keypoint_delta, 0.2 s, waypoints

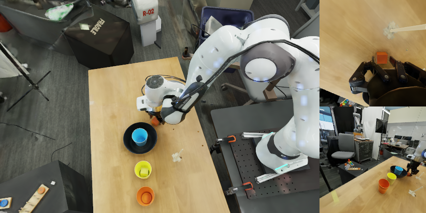R -21 977 484, -1 100 0, 78 1 -62, 60. Camera 1006, 0 86 50, 100 0 0

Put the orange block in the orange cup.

R501498500504500497498499503
